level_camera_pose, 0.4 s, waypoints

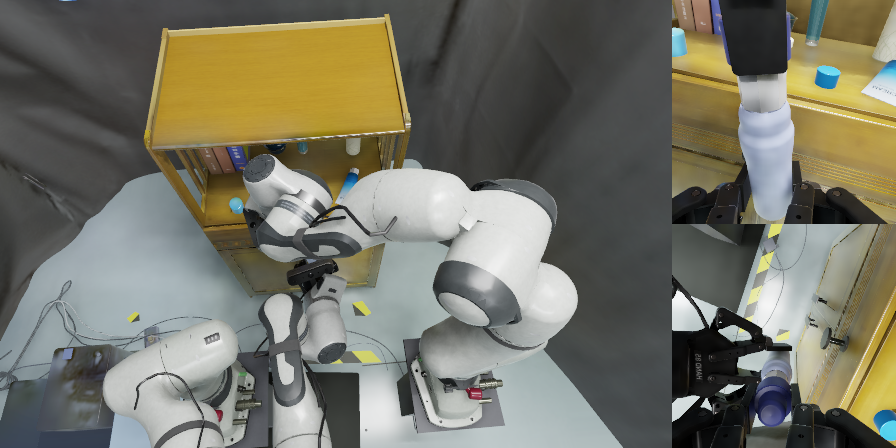R -107 984 455, 13 99 2, -37 3 93, 31. L -92 1094 459, -19 43 88, 95 -14 27, 35. Camera 1081, -1 89 46, 100 2 0
R473746364513599502463503593031 L477774365481543588595486527035

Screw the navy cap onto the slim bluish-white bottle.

R474749364513599500463504593000 L477774365481543588596487527000
